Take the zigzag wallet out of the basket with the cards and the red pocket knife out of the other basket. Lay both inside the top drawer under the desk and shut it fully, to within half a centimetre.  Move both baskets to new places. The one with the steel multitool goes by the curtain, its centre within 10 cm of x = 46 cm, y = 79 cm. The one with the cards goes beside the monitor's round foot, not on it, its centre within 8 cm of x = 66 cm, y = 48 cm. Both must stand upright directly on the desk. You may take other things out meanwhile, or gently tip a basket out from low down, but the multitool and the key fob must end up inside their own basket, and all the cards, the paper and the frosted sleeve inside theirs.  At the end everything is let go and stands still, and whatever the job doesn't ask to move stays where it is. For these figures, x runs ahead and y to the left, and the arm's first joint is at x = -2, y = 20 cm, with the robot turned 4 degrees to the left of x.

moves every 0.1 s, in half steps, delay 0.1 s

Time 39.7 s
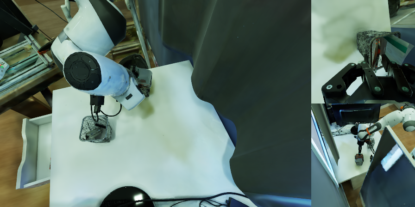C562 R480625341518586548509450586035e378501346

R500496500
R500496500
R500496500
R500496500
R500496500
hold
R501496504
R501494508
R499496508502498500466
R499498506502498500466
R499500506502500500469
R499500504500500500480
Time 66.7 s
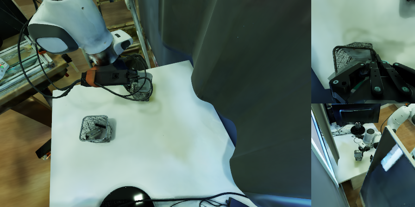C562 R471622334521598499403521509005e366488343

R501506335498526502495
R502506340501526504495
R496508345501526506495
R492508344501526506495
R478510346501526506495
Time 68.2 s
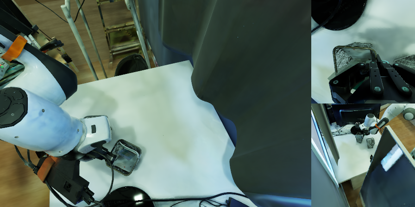C562 R459631271519598491412521542005e367498322

hold
hold
hold
hold
hold
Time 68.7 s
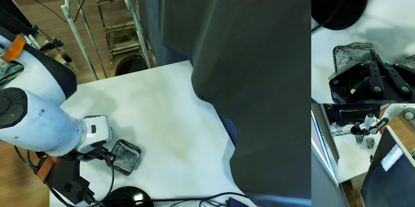C562 R459631271519598492411521541005e366498321

hold
hold
hold
hold
hold
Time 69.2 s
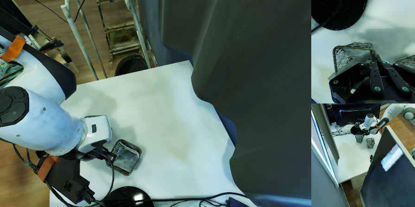C562 R459631271519598491411521541005e366498321

R498506500502500500535
R498510500502500500535
R498510500502500500532
R498510500500500500523
R500510502500500500514
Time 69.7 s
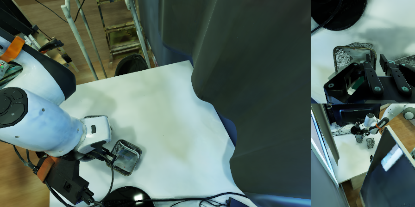C562 R459631271519598491412521542031e366498321

R500510502500500500505
R500510502
R500510502
R500510502
R500508502
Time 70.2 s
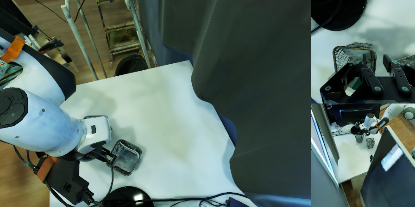C562 R459631271519598491412521542041e366498321

R500506502
hold
hold
hold
hold
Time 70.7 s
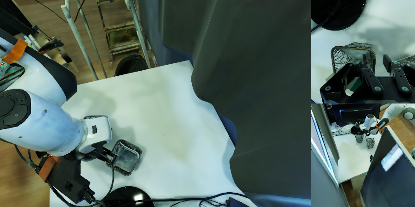C562 R459632271519598491412521542041e366498321

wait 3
R496472501
R490448501
R479398509500498502500
R464356517
R449366525509516509500
R440390532516536514500
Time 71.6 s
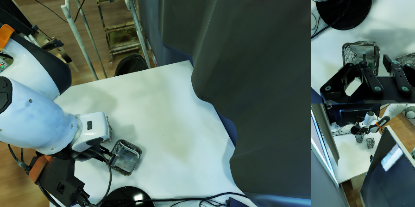C562 R461621270521597490412523542041e363494323

R440430534523552519500
R444460533525562521500
R451478530527566521500
R459480525527568521500
R465480523527570519500
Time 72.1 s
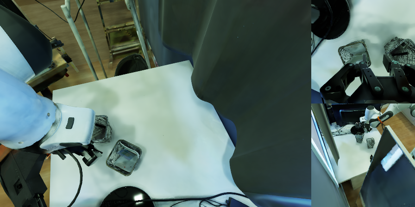C562 R453609274510599497430509571041e358486328

R466478520527570519500
R468482520527570519500
R470484520527570521500
R474490519529570520500
R480494519529570520500
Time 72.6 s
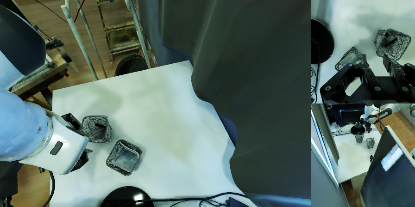C562 R448607277502599510469491594041e358486328

R483530524520548516500
R482566531513528510500
R486580532509512507500
R489580528507506505500
R494552519
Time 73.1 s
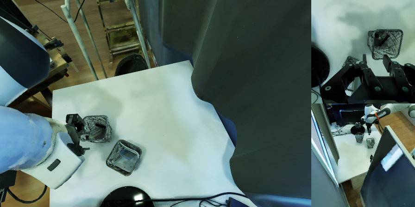C562 R445614281499598520494480598041e360488326

R498526512
R499506508
R499498506
R499496506
R499496506
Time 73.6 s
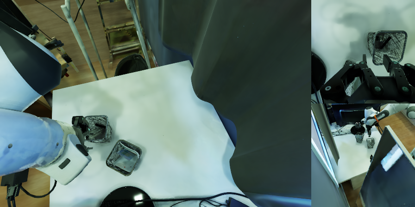C562 R444619282498598521495479598041e362491326

R499496506
R499496504
R497496504
R496496502
R496496502
